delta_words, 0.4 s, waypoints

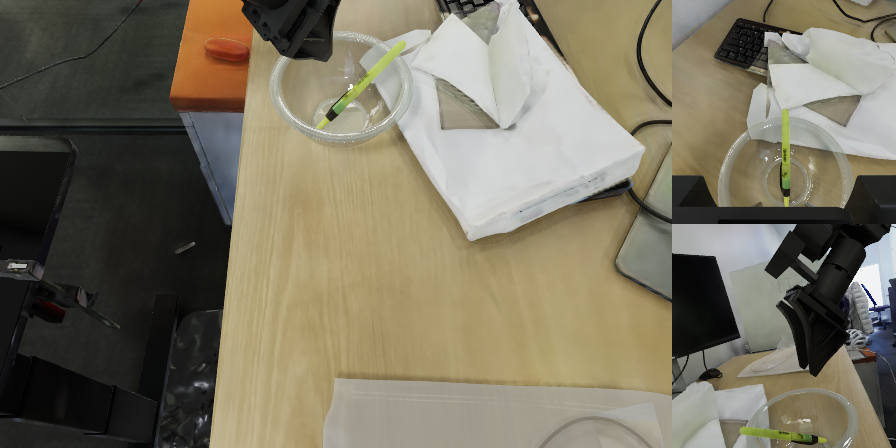R -23 387 417, 61 69 39, 53 1 -85, 36. Camera 542, 0 89 45, 100 0 0

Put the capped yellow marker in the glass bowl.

R right 3 up 7 away 1 tipright 1 close 1
